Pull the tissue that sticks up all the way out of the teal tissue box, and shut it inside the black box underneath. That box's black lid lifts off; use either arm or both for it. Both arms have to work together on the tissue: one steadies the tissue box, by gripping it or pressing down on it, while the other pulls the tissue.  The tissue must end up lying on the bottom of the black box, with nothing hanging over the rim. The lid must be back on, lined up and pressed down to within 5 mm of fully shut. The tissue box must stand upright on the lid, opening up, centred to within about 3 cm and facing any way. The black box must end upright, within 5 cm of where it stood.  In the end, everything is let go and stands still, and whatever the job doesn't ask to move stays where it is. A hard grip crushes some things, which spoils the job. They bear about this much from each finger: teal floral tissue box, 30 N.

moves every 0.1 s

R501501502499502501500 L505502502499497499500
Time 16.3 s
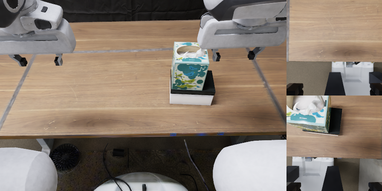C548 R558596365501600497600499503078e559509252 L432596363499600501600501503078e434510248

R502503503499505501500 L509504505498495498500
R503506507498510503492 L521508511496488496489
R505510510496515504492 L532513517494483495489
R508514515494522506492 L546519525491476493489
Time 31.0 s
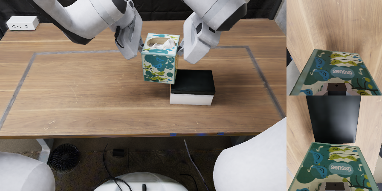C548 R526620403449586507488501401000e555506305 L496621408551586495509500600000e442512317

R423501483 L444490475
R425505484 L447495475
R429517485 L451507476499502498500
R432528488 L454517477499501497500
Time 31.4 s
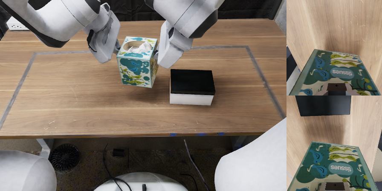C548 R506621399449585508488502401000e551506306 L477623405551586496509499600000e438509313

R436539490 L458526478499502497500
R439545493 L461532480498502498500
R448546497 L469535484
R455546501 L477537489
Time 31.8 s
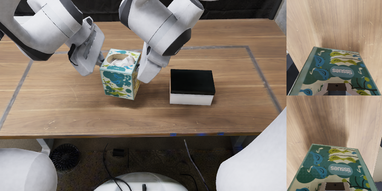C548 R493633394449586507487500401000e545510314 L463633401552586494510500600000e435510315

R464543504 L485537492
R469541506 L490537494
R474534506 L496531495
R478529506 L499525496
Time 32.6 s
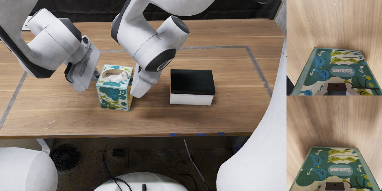C548 R487648394449586506487499401000e541518327 L458648398551586494510501599000e434515325

R492506503 L499503502
R496505502 L494502502
R504504502 L487501503
R511503501 L480500503
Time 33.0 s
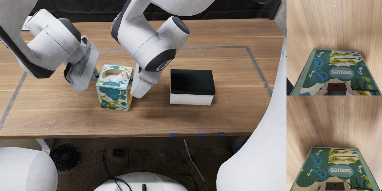C548 R488649395449586507487500401000e541518327 L456648399551586494510501599000e433516325

R514503500 L478499503
R515503498 L480498501
R510501497 L486498500
R504500497 L492498498
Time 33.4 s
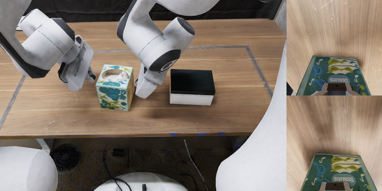C548 R492650395450586507487500401000e542518327 L452648400552586496509500600000e432516325

R501499497 L495499498499502498500
R499498497500498502500 L496499497499502498500
R499498497500498502500 L496499497498502498500
R499498497 L496499497498502499500
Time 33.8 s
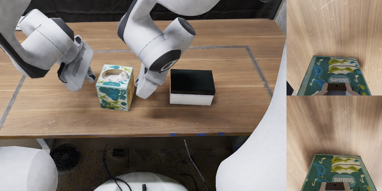C548 R492650395449586507487501401000e542518327 L452648400552585496509500600000e432516325

R499498497 L496499498
R500498498 L497499499
R501499499
R500499499
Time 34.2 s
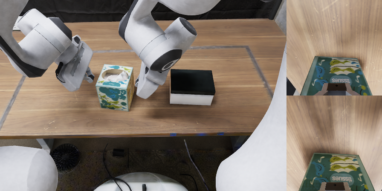C548 R492649395448585506488500401000e542517327 L451648400553585494511501599000e431516325

hold
hold
hold
R507498499 L500493500
R514496499 L500485500
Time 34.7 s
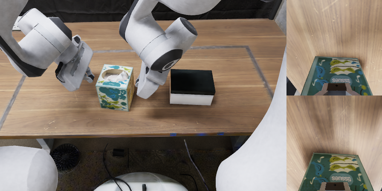C548 R492649394448585506489500401000e542517327 L451648400552585493511501599000e431516325

R533490498 L499467500
R548485497 L499449500
R565483498499499499500 L508439498
R575484499499498497500 L518436495
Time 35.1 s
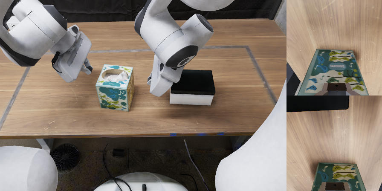C548 R506646395448585507488500401000e547514323 L451636401553585493512501599000e432512319

R581488501499498495500 L539448492
R583493503499498494500 L557462490
R582496504499497493500 L573481491500498505500
R582499505499497493500 L581494493500497507500
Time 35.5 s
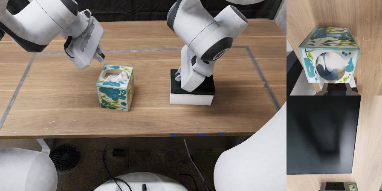C548 R531643396453588506489501401000e554511318 L467625401552585492512502599000e436509312

R581500506499497493500 L583505500502496510500
R581500507498497493500 L583510506503495512500
R579501508498497493500 L579517511503495512500
R577502511499497493500 L576522516503495511500
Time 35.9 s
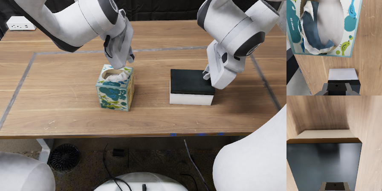C548 R556643397458591504490500400000e560511318 L492627401542590494511502599000e443511314

R563510511499497494500 L565533515502495508500
R551520510499497495500 L555542513502495505500
R530530509498497496500 L544551510502496502500
R515537509498497497500 L537556507502497501500
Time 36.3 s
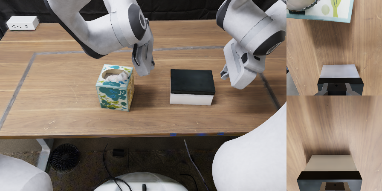C548 R570645397461592504491501400000e563512321 L507638403537593495509502600000e450517324

R503536509498498498500 L533552506502497500500
R496533511 L531546505502497500500
R495527512 L529534505502497499500
R495522513502500497500 L527525505502497499500
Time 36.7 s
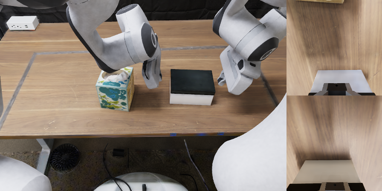C548 R568652397460592501493498400000e563515326 L514652403536593494510503599000e455525333

R499516512502500497500 L522515505502496499500
R501512511502500497500 L518509504502496499500
R503510511502500497500 L513504504503496499500
R504509511502500497500 L510501503503497499500
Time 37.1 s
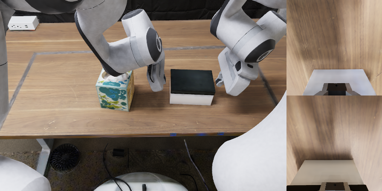C548 R567653397461592501493498400000e563516328 L518655403537593494509503600000e457528335

R504510510502501497500 L508500502503497500500
R504510510501501497500 L508499502502497500500
R503509508 L507500501502497500500
R502507506 L507500501502497500500
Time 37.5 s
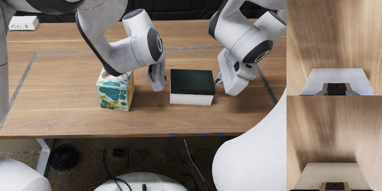C548 R567655399463593502493500400000e563517329 L518655404537593495508502600000e457528335

R502504504 L505500501502497500500
R502501501 L504500500
hold
R500498499
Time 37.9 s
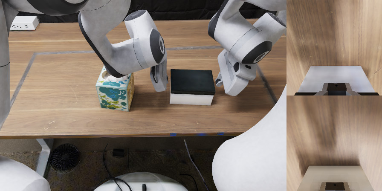C548 R568656400463593503493500400000e564518331 L520655404537593497507501600000e458529335

R499497499
R499497499
R499498499
R500498499
R500498499
R500498499
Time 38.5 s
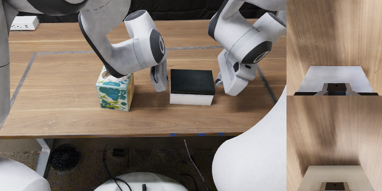C548 R568656400463593503492500400000e564518331 L520655404537593497506501600000e458529335

R500498499
R499498499 L500501499
R498498499 L501502499
R494498499 L505503499
R491499498 L509504499
R487499498 L513503499
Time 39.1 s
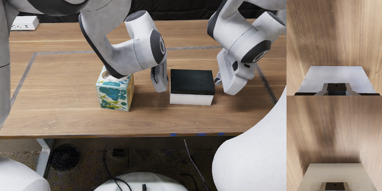C548 R567656401463593503492500400000e563518330 L520656404537593497506501600000e458529335

R485500498 L517503500
R487500498 L516502501
R488501497 L514501502
R487500497 L514501502
